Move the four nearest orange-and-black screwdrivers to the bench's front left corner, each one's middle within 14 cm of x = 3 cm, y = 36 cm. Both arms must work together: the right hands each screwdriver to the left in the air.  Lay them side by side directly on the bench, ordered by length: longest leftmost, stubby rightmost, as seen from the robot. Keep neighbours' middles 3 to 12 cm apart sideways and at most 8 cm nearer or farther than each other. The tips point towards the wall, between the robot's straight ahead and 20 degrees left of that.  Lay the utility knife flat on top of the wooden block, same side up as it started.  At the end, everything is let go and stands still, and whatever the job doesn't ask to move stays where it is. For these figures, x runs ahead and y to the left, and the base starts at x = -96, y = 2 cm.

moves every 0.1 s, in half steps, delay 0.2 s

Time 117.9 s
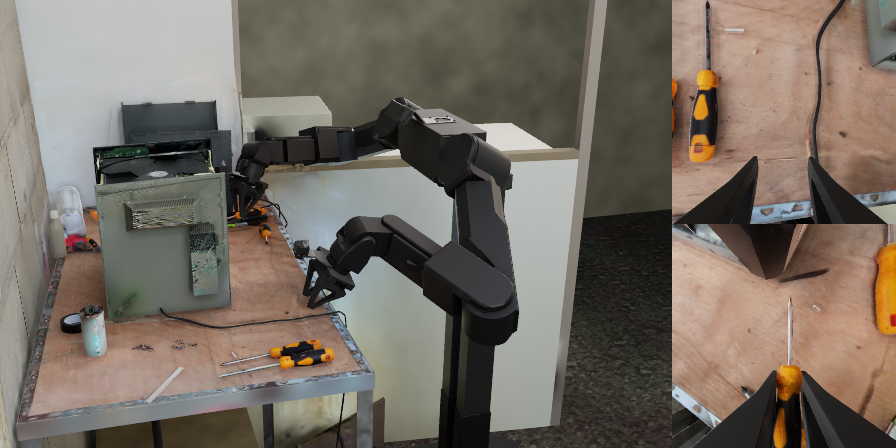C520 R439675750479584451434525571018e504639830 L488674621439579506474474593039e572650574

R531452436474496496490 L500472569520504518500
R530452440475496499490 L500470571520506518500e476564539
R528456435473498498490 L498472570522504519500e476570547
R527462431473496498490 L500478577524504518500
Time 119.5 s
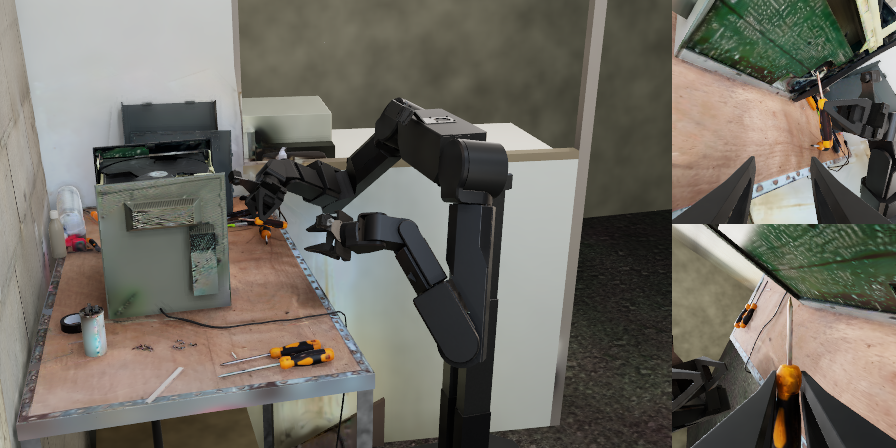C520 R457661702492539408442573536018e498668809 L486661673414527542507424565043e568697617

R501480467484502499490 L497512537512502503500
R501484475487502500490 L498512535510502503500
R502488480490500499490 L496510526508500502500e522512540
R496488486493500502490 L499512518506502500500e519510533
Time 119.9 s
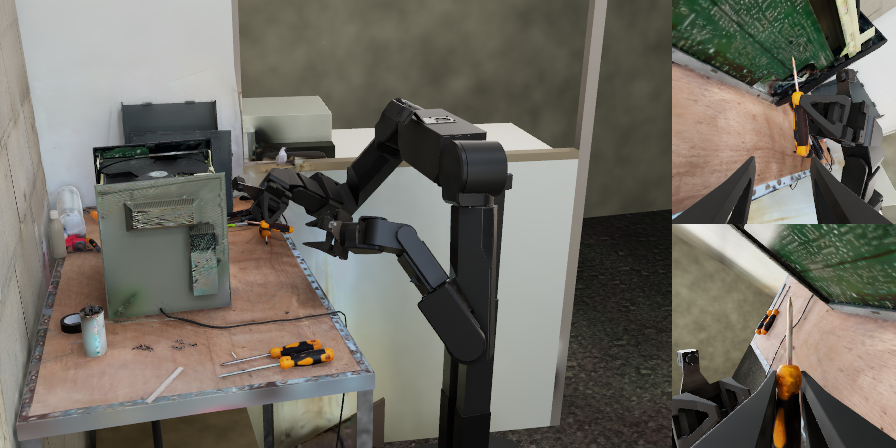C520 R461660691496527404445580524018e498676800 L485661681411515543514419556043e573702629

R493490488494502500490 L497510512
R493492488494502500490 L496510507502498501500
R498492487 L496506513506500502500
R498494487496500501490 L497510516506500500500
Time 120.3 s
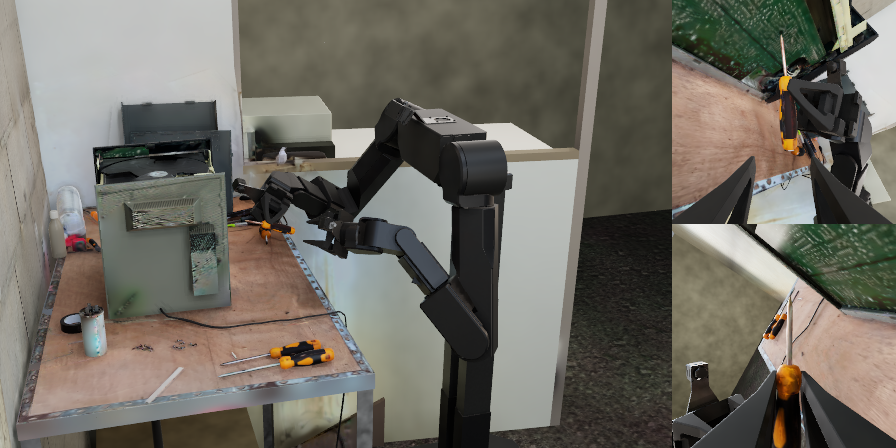C520 R462659688496522403445581520018e499679797 L485661686412511545516417553043e576703634

R498492487494500500490 L496510513504500501500
R494494492 L498510508
R494496498 L499510504e511502514
R493496502 L499508502e509502513
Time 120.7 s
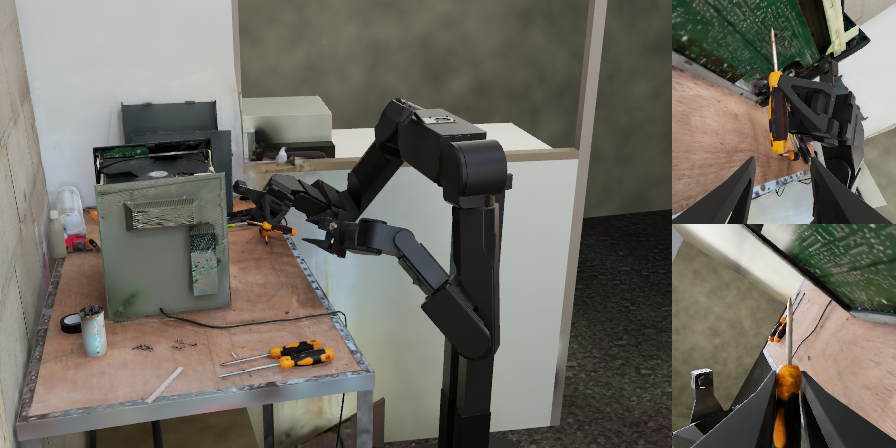C520 R463658685497518402446582517018e499681795 L484661687411507544519416551043e577704637

R493494502 L498508499
R493494502 L497508497
R493494502 L497508495
R493494502 L499504498
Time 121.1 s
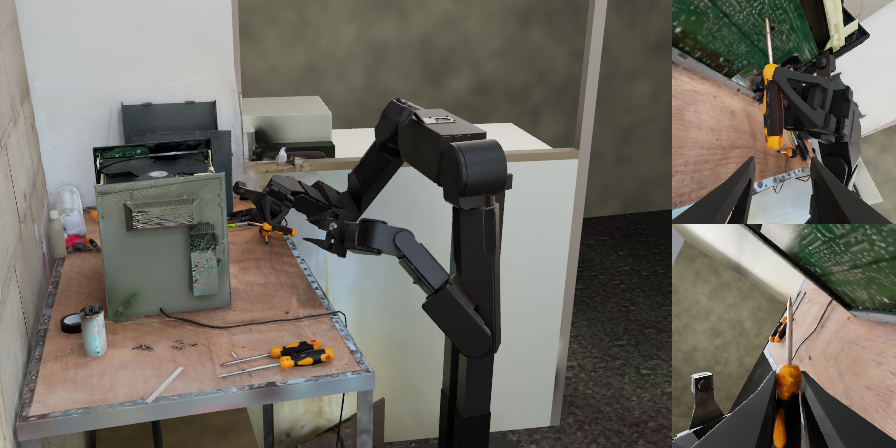C520 R463658685497518402446583517017e499681794 L485661689411507546519415550043e578705638

R495496503 L499504498
R496496501
R496496501
R498494501
R498496499
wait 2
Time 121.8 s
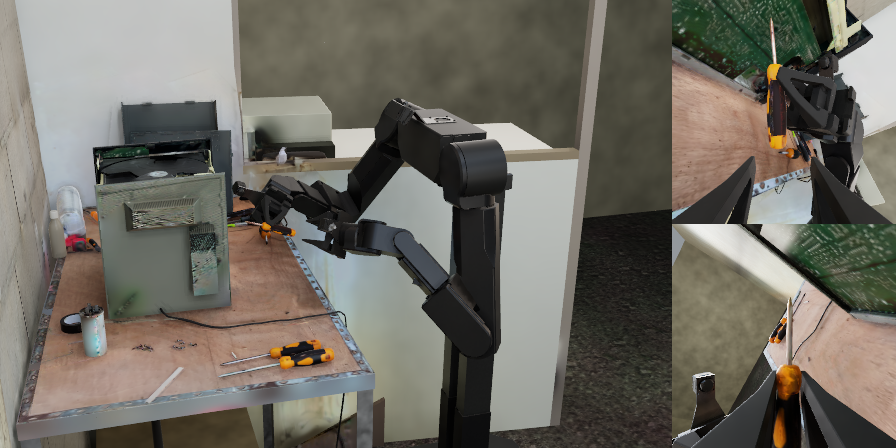C520 R463658685496518402446583517017e499681794 L484662689411507545519415550043e578705638

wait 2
L476508510503498497500
L450516521506498493500
L440512528505498497500
L440496526
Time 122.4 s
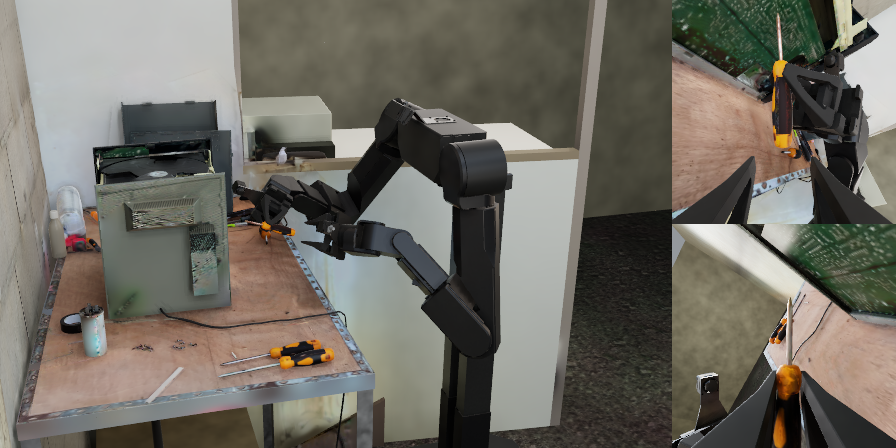C520 R462658685496517402446582517017e499681794 L483664690411509545516415549043e577705639

L456494520
L466492517
L480488511499500504489
L489486507499502504489
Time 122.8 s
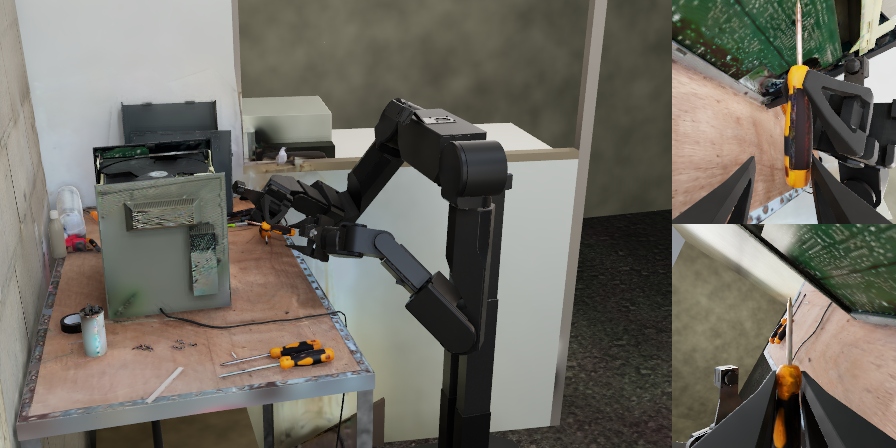C520 R462658685496517402446582517017e499681794 L473667693411511543513414548043e570705644

L494486505501502502494
L494490500
L495490503
L495490503
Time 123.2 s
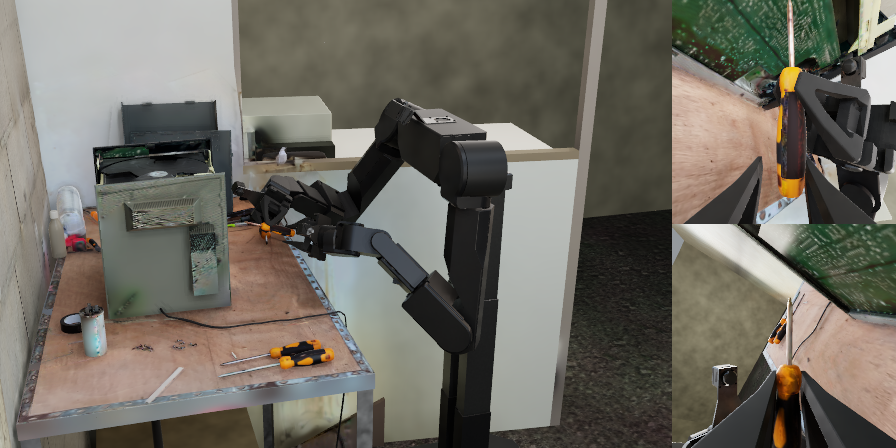C520 R462658685496518402446583517017e499681794 L472666694411510544514414548032e569705645

L496490501499500502468
L498492501499500502468
L500500500500500500481
L500500500500500500481
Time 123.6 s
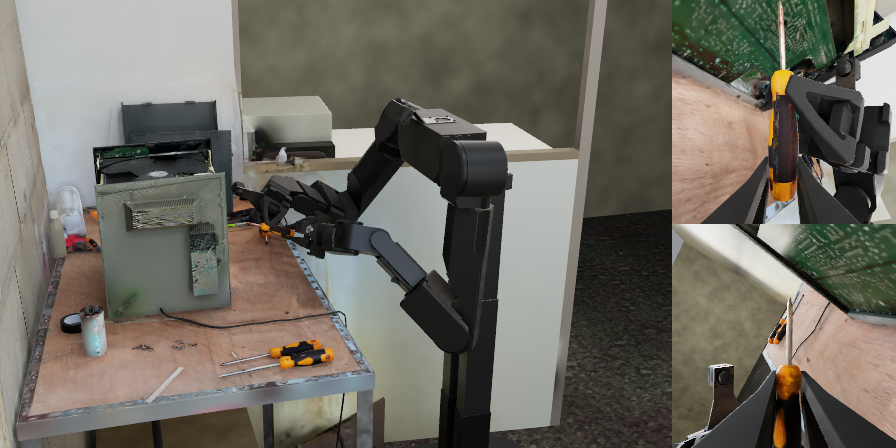C520 R462659685496518402446583517017e499681794 L472665694411509544515414548020e567705645

L500502500500500500481
R502498501500500500514
R502498501500500500514
R502498501500500500513
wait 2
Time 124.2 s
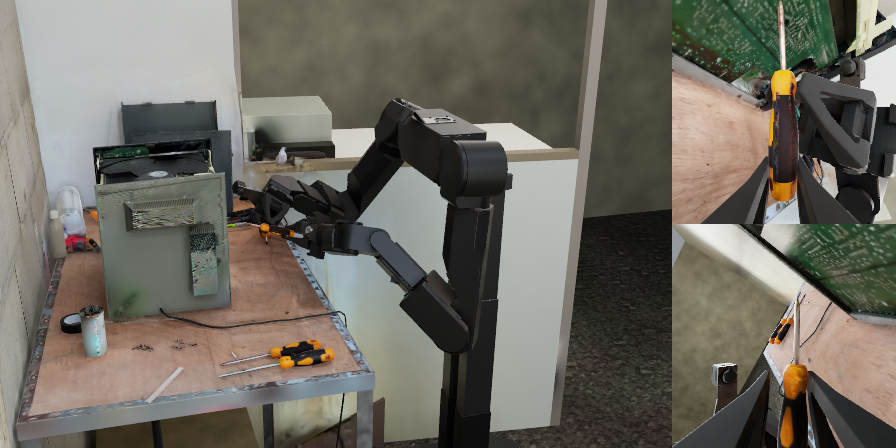C520 R462658685496517402446582517028e499681794 L471665694411509544515414548020e567705645

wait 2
R499500512
R499498525
R497494551503500503500 L503498484495500496490
R499492568505498506500 L505498470490500493490
